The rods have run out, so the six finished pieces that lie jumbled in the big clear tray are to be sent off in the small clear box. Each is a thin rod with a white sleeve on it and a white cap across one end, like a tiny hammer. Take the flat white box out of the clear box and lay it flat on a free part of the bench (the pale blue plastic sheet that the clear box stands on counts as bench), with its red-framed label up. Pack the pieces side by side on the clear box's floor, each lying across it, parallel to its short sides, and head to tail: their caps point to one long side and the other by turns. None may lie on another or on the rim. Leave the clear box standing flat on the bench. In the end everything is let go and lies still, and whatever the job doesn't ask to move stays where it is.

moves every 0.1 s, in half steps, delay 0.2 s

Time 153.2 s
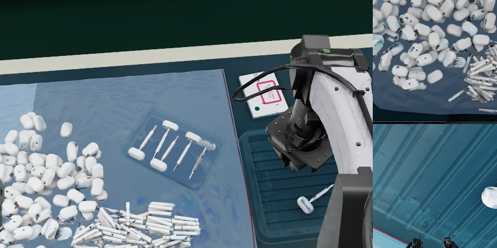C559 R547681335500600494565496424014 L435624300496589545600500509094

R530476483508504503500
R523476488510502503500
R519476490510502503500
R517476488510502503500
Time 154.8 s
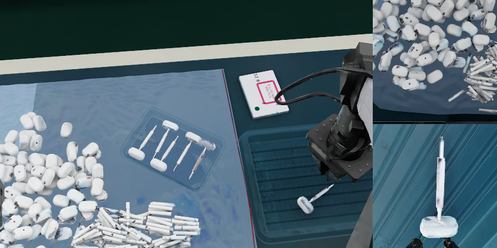C559 R560680331499600495560496420014 L435624300496589545600500509094

R496496502
R498504502
R498506502
R500506502
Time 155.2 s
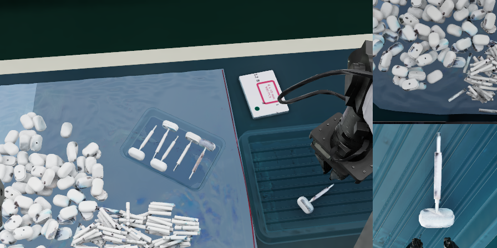C559 R560677330499600498560499420014 L435624300496589545600500509094

R500504502
hold
hold
hold
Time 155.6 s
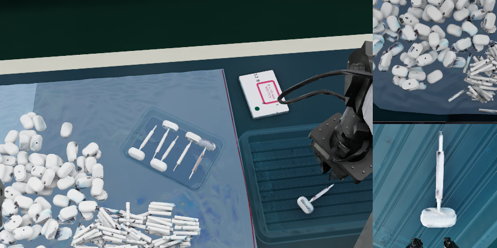C559 R560677330498600498560499420014 L435624300496589545600500509094

R502524504502500500509
R505546511506500499509
R505568507504500500505
R505570509
R505564513
R505556513
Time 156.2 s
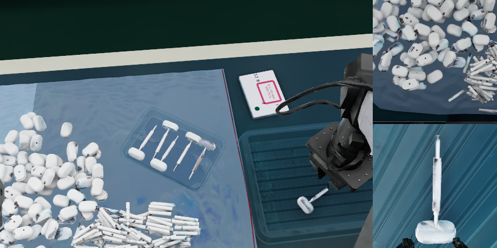C559 R560684329498600498559500419022 L435624300496589545600500509094

R503552508500500500500
R502550504
R500546500
R498542498
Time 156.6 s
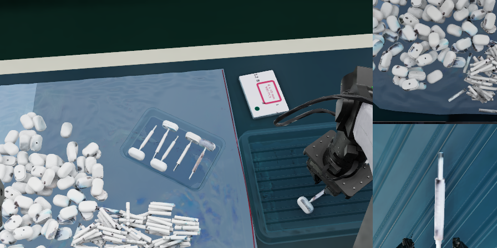C559 R560690330498600501559501419022 L435624300496589545600500509094

R498536500
R498534498494500501500
R499534494494500503500
R497536490492500503500
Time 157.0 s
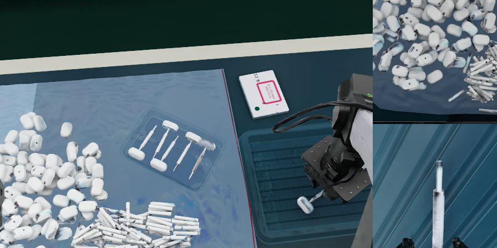C559 R560694330498600501559502419022 L435624300496589545600500509094

R497530490492500503500
R497526492494500501500
R499522494494500501500
R499520494
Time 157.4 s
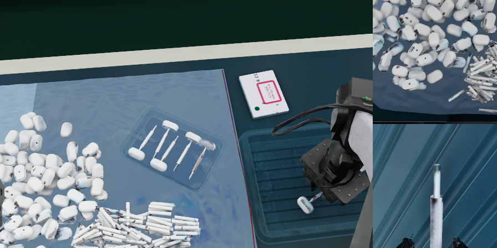C559 R560696329498600500559501419022 L435624300496589545600500509094

R498518496
R498518496
R498514496
R500508498
